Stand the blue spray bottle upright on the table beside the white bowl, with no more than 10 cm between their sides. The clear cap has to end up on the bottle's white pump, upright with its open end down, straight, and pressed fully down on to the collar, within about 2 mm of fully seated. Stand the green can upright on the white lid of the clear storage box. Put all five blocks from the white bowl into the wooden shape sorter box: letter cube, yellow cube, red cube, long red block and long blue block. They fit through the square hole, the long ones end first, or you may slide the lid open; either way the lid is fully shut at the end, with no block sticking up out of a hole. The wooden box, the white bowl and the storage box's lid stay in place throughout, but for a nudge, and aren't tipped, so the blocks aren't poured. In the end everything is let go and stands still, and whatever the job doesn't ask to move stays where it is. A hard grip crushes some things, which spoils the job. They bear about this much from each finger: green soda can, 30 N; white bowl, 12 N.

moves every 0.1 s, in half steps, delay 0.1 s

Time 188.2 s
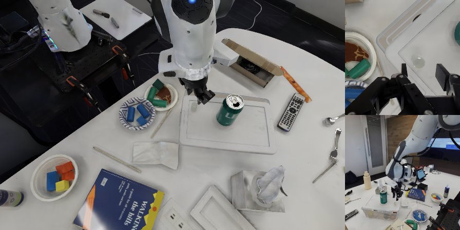C563 R521635335515598510566498425046e457488390

R504522490487496521500
R501518488493500514500
R501508486496500510500
R503498488496500508500
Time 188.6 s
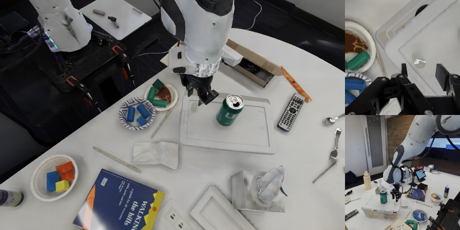C563 R521638335503600502569500427046e461492395

R504492490498500506500
R504490494498502506500
R504492494498502506500
R504494498
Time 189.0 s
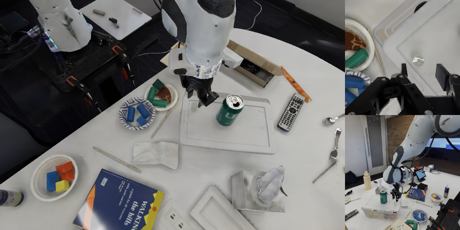C563 R521638334502600502569500427046e462493395

R502496500
hold
hold
hold
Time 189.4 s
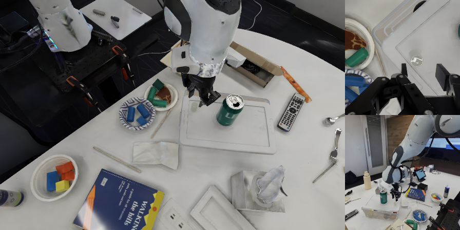C563 R522637334500600501568500427046e462493396

hold
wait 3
R506518504
R510536506
R510550506
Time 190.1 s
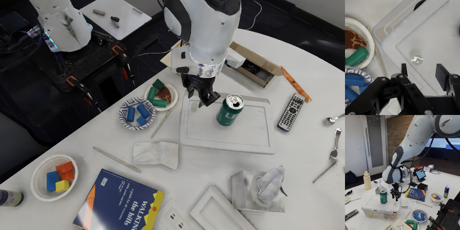C563 R522638333500600501568501427046e463494396

R512560507
R512556501
R512550495500502494500
R512544493498500492500
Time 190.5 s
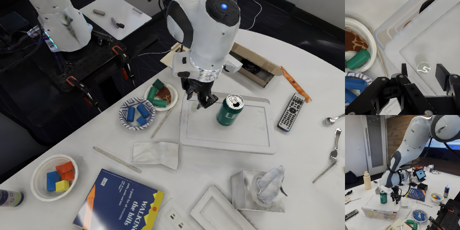C563 R521645335497600501568503427046e466498396

R514540493498500492500
R508530496498498492500
R504520500498498492500
R504512500500498490500
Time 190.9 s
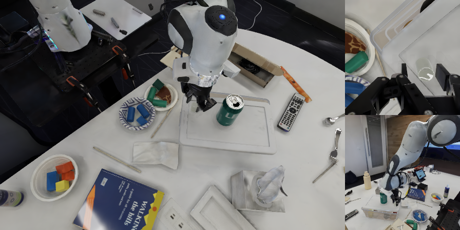C563 R521649335496600501568503426046e468501395

R506508498500498490500
R506506496500498490500
R506504496498498492500
R506504498498498492460
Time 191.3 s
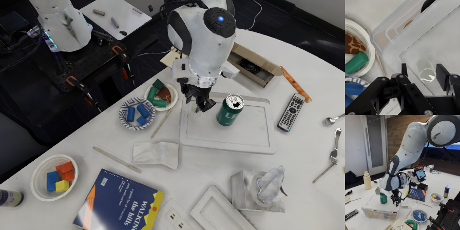C563 R521650335496600501568503426046e469501395

R508504498498498492460
R504506500500498492460
R498504500500498496466
R490472504500498498475
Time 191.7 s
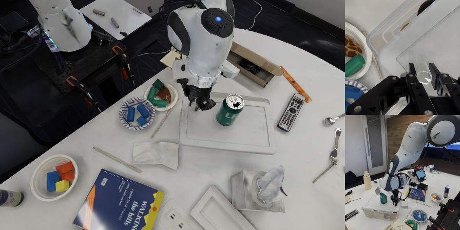C563 R522650335500600501568501427024e469501395

R484440507500500500476
R490416508500500500476
R498398504
R496416508
